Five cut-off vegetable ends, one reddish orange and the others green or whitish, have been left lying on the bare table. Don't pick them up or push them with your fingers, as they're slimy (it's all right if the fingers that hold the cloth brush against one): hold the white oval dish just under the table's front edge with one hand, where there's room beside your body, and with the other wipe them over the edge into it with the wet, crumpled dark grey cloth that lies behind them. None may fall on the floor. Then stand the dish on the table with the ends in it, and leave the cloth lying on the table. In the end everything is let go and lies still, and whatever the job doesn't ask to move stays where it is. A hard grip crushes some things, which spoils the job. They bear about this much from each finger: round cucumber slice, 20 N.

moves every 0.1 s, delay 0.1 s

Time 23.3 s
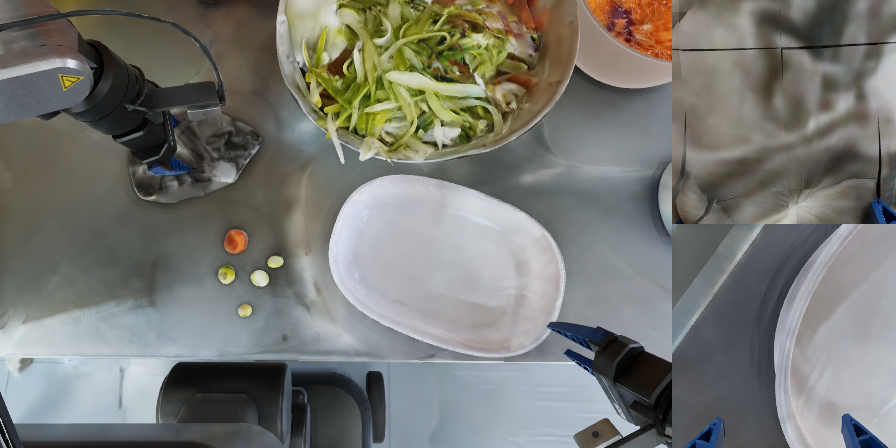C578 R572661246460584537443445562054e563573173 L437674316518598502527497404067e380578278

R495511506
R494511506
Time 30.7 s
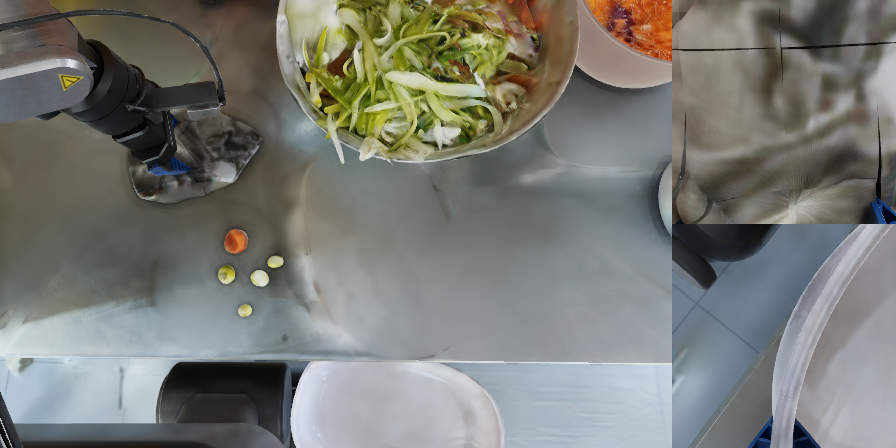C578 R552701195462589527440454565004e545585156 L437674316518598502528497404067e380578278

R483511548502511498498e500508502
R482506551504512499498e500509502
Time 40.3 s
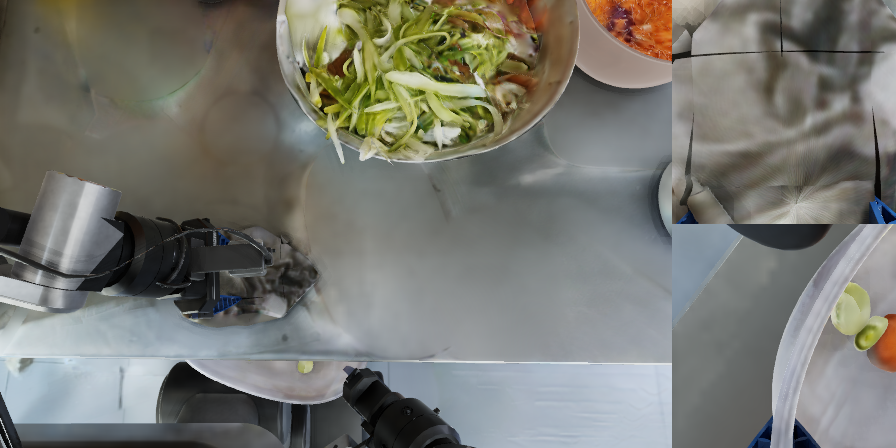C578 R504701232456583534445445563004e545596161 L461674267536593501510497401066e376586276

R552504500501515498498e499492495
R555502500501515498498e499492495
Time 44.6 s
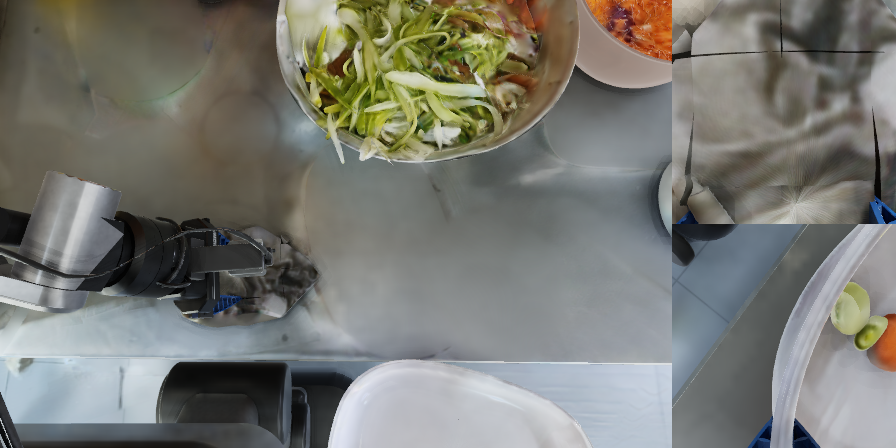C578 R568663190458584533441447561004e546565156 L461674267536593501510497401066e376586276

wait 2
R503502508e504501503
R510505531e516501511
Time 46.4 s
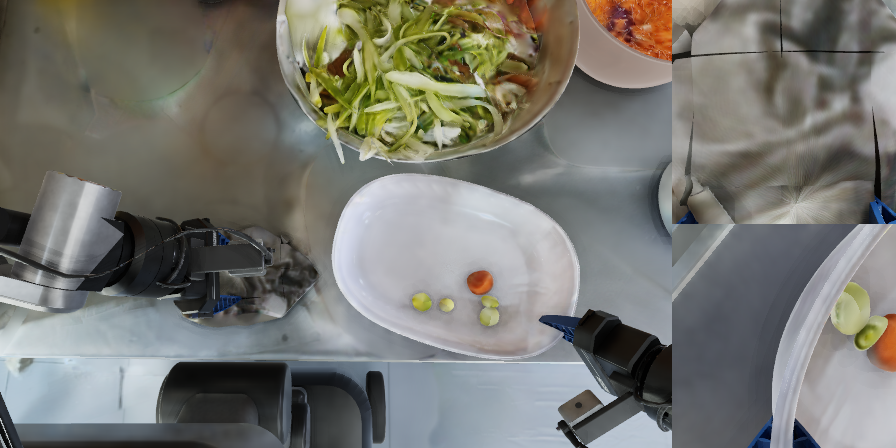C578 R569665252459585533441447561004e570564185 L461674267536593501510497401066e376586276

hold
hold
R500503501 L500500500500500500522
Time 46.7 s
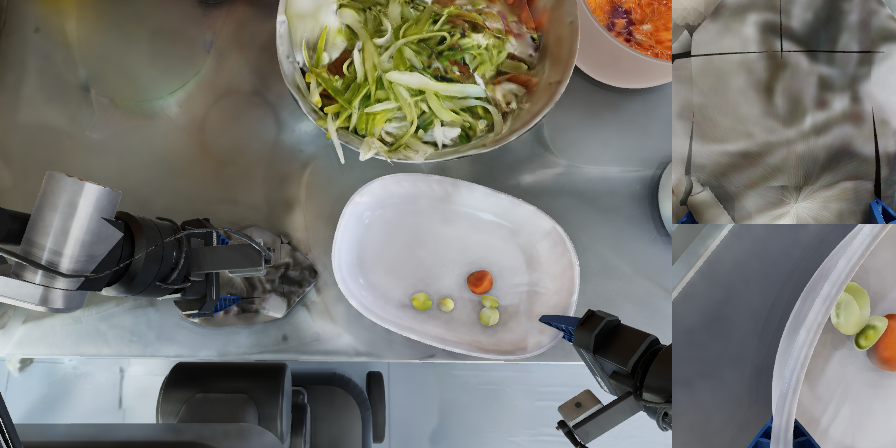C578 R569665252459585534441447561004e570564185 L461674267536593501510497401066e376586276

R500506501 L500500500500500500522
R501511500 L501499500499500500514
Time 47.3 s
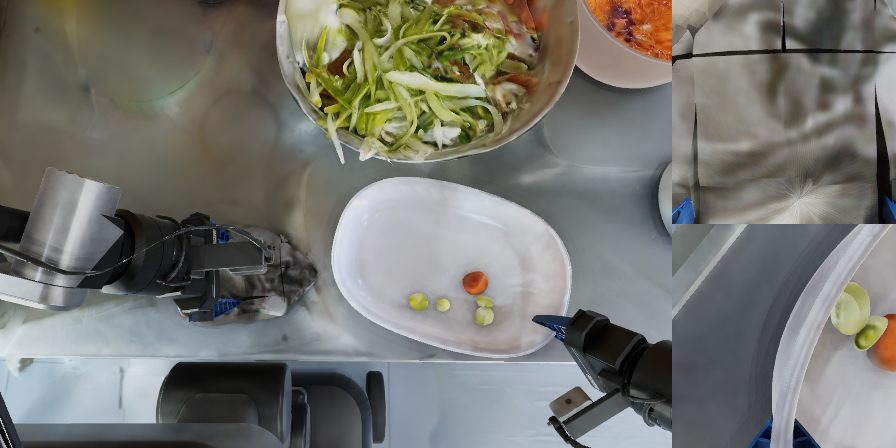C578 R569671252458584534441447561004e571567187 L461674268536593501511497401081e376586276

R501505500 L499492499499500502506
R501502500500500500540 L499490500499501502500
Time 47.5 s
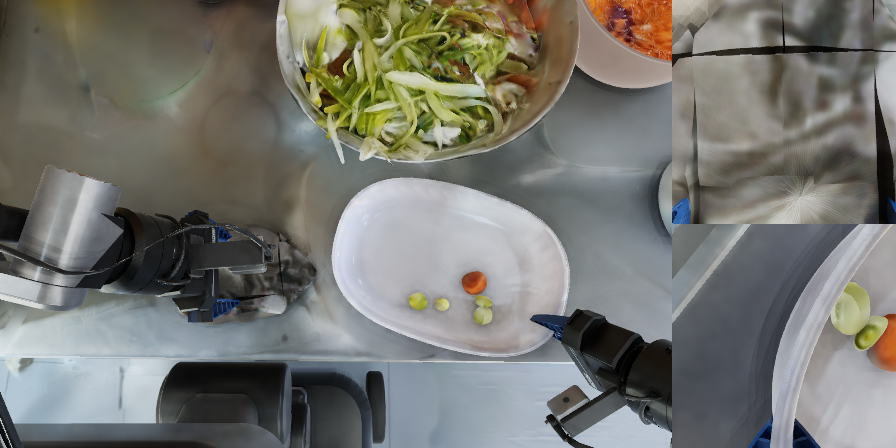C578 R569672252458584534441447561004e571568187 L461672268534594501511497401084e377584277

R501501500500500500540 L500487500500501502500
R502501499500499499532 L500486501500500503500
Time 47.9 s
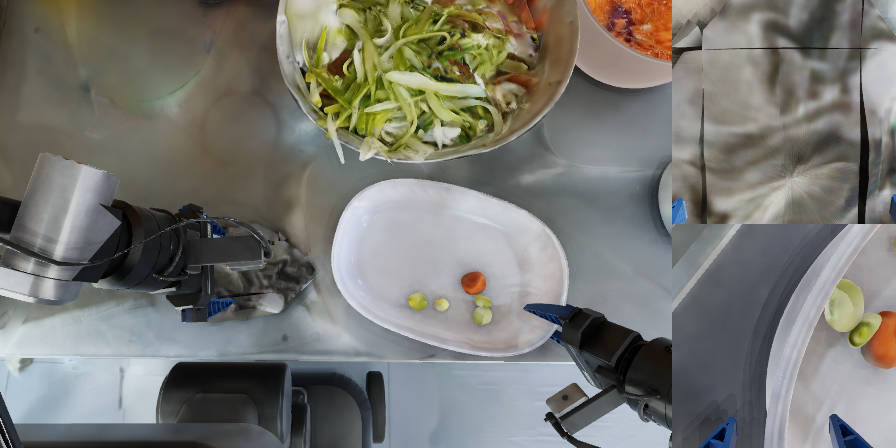C578 R568672253458584534441446560043e571568187 L459668269530595500512497401087e378580278

R504496495 L500485500500501503500e507483503
R505492494 L501485499500501503500
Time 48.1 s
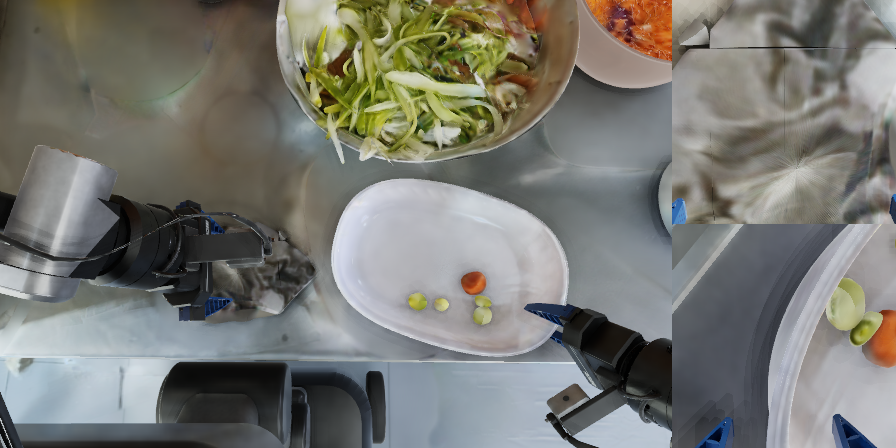C578 R569671253458584534441446560045e571568187 L459665269528596500512497401087e379578278

R506489493 L501486500500501502500
R505493496 L502492499
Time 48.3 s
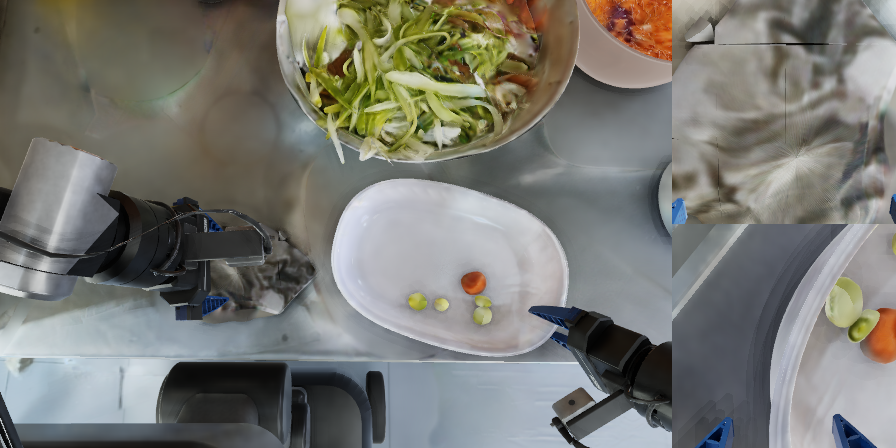C578 R570669252458584534441446561045e570567186 L459663269526597500511497401087e380575279

R505493495 L501491500499501501500
R506490494 L500488500499501502500
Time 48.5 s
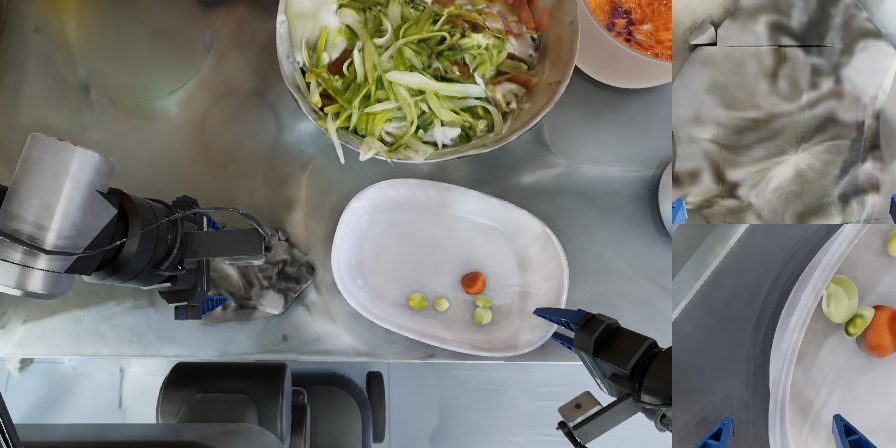C578 R570668251458584534441446560045e570566185 L459661269525597499511497401087e381574279

R508488493 L501485501500501502500
R509488493 L500486500500501503500e507482501
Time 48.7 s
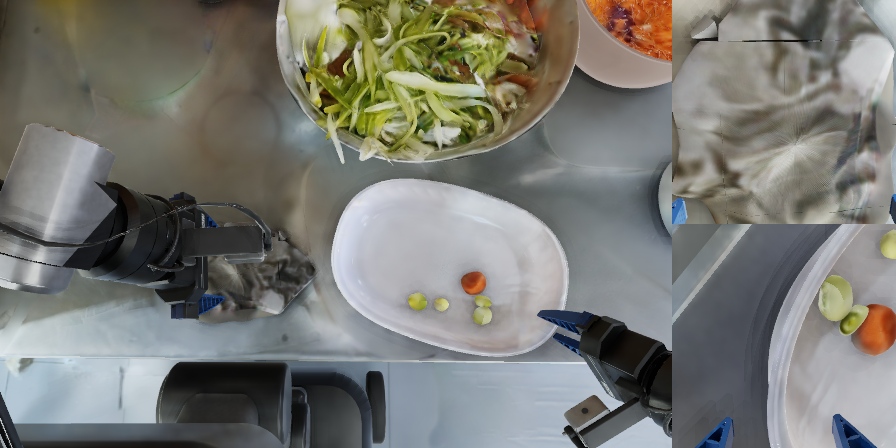C578 R571666250458584534441446560045e570565185 L458659269523597499511496401087e382572279

R508488494 L500486501e508481501
R507488494 L501486501500501502500
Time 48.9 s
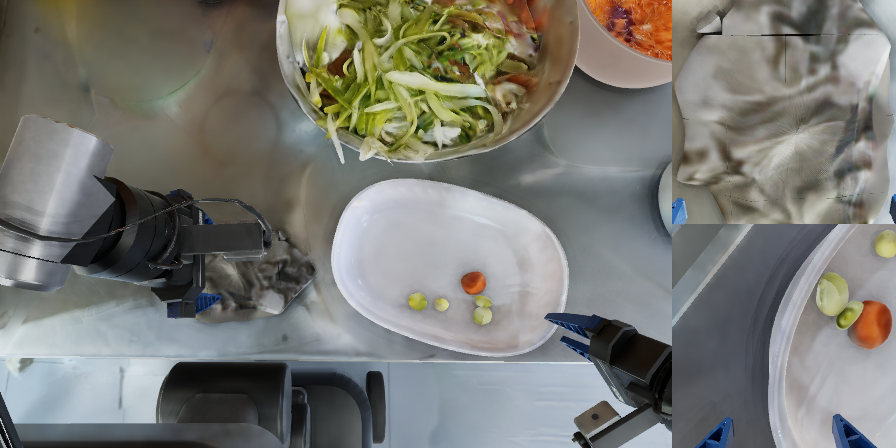C578 R573663249458584534441446560045e569564184 L458656270521598499511496401087e383568279

R506487495 L500487500500500503500
R505486496 L501486500500500503500
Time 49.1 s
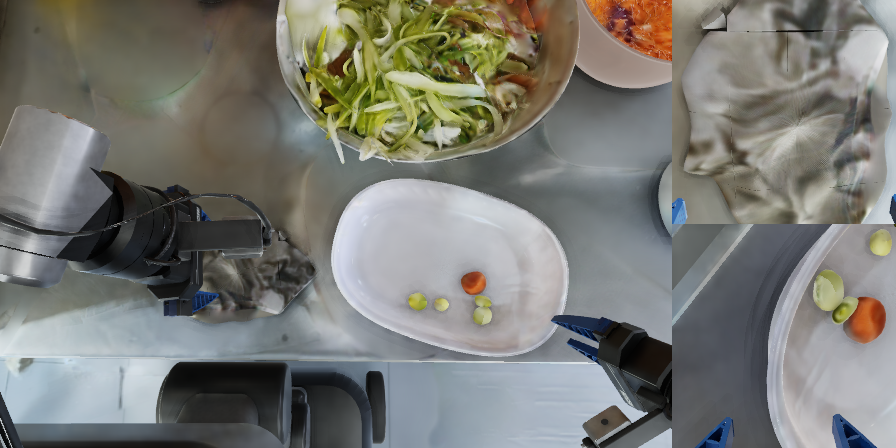C578 R574661249458584534441446560045e569563183 L457653270519598499511497401087e384565279

R504486497 L501486500499501502500
R503486497 L501486500500501502500
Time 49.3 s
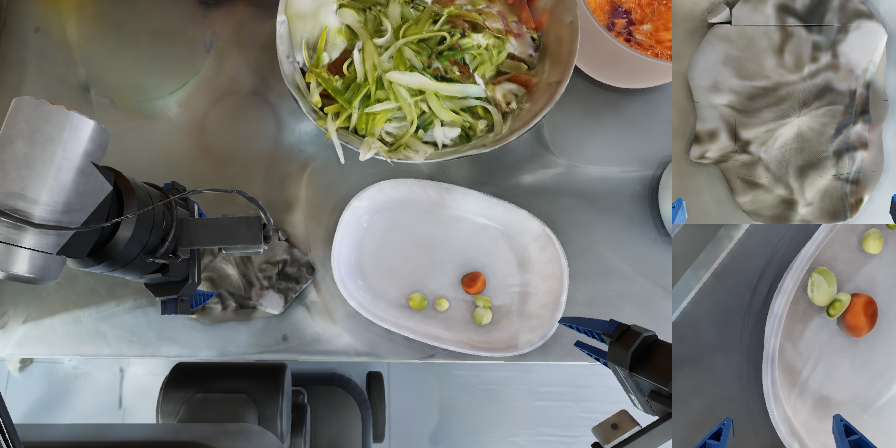C578 R574658248458584534441446560045e568561182 L457651270516599498511497401087e385563279

R502489497 L500486500500501502500e506482498
R502491497 L500486500500501502500e507480497
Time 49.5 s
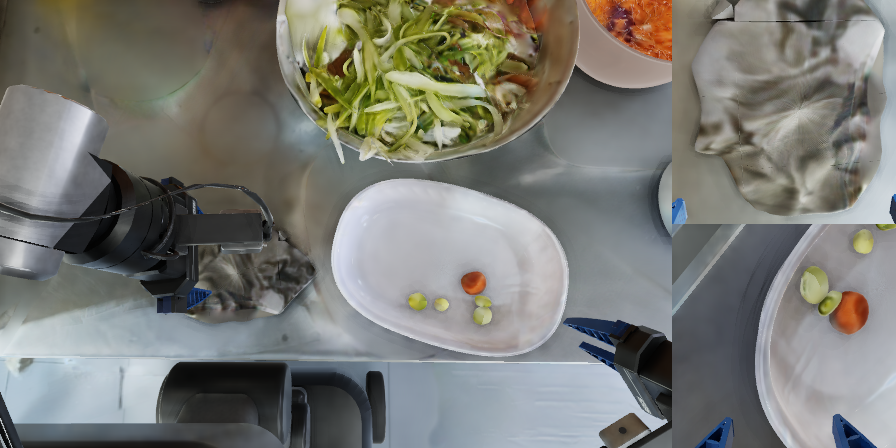C578 R575655248458584534441446560045e568560181 L457648270515599498511497401087e386561279

R502495498 L501491501
R502499498 L502497499
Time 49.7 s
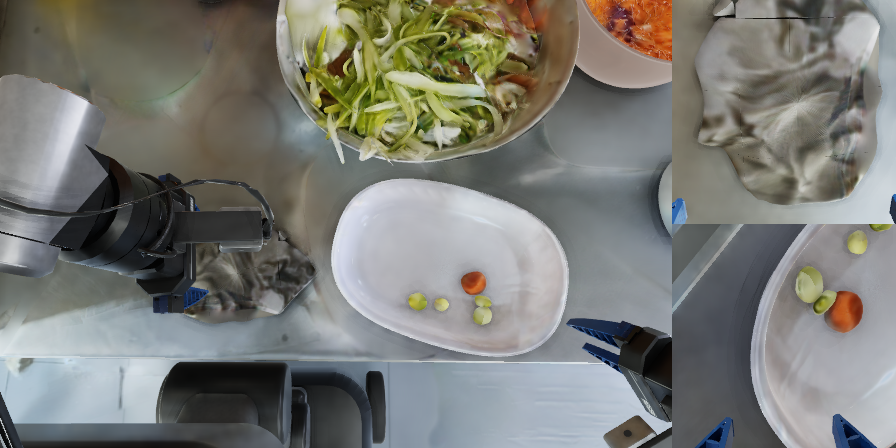C578 R575653248458584534441446560045e567560181 L456646271513599498511497401087e387558279

R501501498 L501500498
L501500498
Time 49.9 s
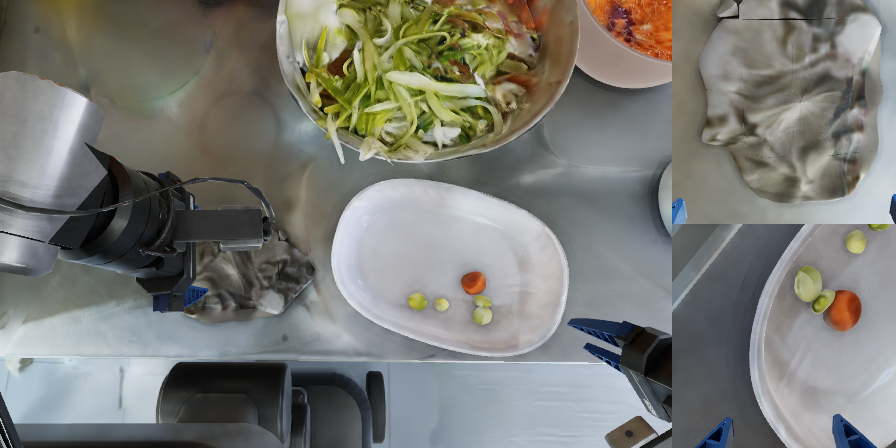C578 R575653248458584534441446560045e567559181 L457645271513599499511497401087e387557279

L501500498
L501500498
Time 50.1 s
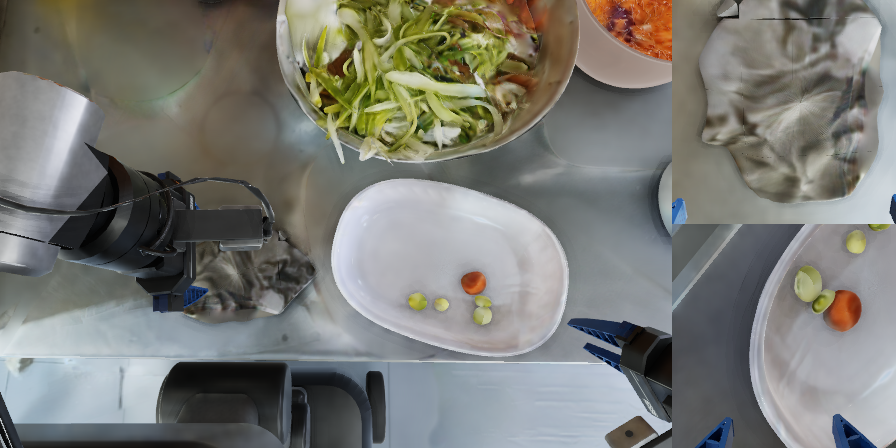C578 R575653248458584534441446560045e567559181 L457645271513599499511497401087e387557279

L501500498
hold
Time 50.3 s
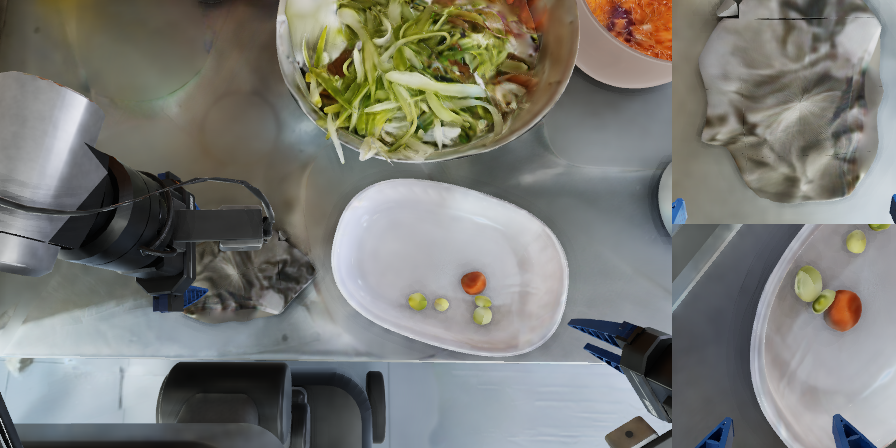C578 R575653248458584534441446560045e567559181 L457645271513599499511497401087e387557279

hold
hold
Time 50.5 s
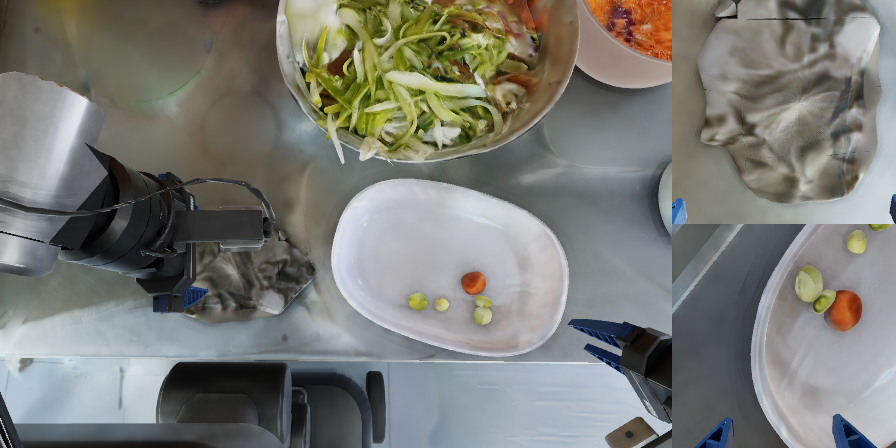C578 R575653248458584534441446560045e567559181 L457645271513599498511497401087e387557279

hold
hold
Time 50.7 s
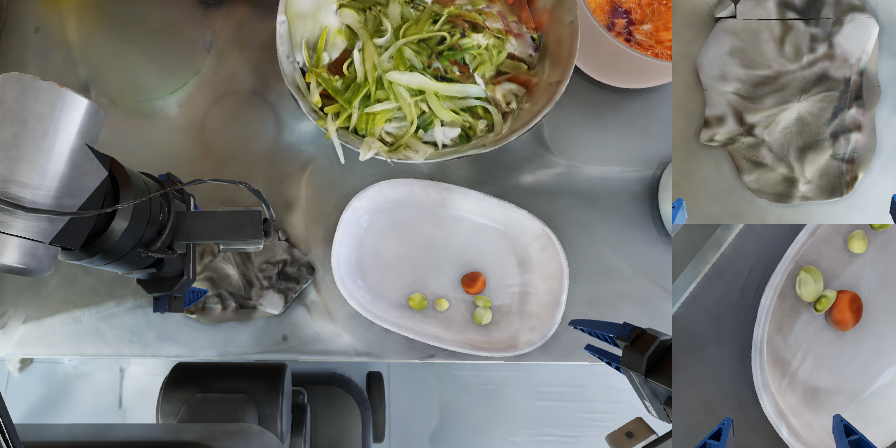C578 R575653248459584534441446560045e567559181 L457645271513599498511497401087e387557279

hold
hold
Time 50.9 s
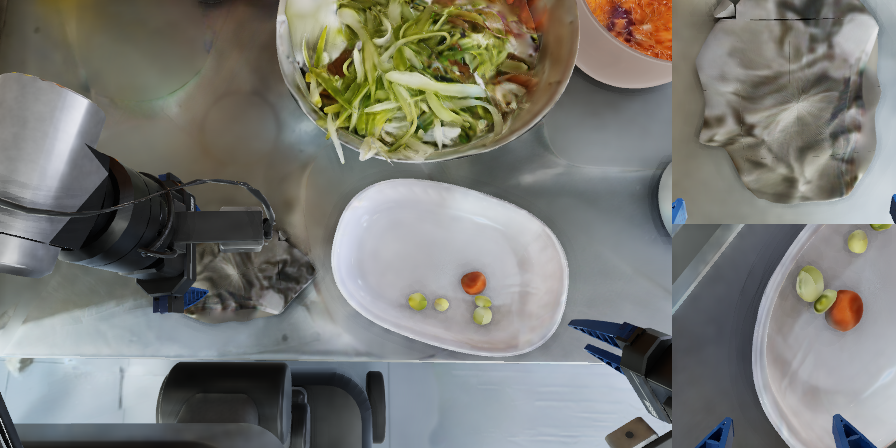C578 R575653248459584534441447560045e567559181 L457645271513599498511497401087e387557279

done
